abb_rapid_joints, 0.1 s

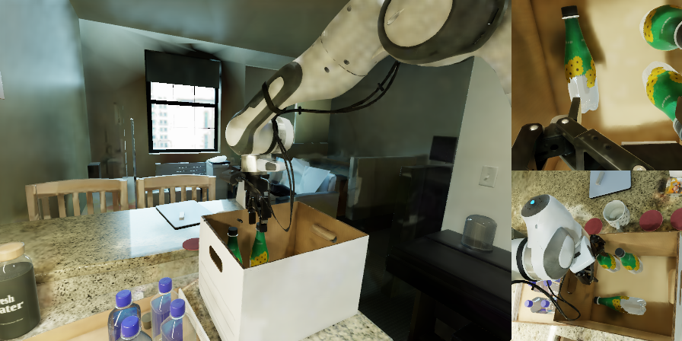R joints 29 25 -20 -104 13 120 102, 591 128 238, -14 2 -99, 98 -15 -14, 88. Camera -7 479 549, 86 -48 -19, -48 -87 4
MoveAbsJ [29.4,25.3,-20.1,-104.2,13.1,119.8,102.3], vmax, fine, tool0;
g_MoveTo 88.2;

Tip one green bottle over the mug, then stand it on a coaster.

MoveAbsJ [29.3,23.8,-18.7,-118.1,13.5,130.5,95.3], vmax, fine, tool0;
